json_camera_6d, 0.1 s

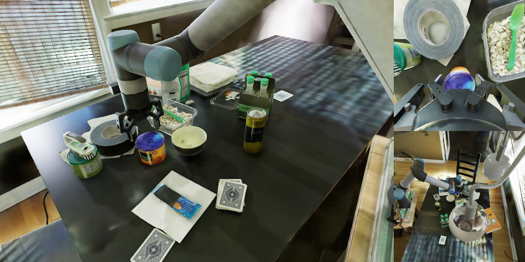R -167 5 742, 5 80 59, 78 -40 47, 85. Camera 525, -4 -80 -60
{"arm": {"position": [-0.167, 0.005, 0.742], "rotation": [-0.618, -0.442, 0.651, 0.785, -0.400, 0.473], "gripper": 0.085}}

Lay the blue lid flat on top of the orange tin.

{"arm": {"position": [-0.174, -0.047, 0.708], "rotation": [-0.617, -0.449, 0.646, 0.785, -0.398, 0.474], "gripper": 0.085}}
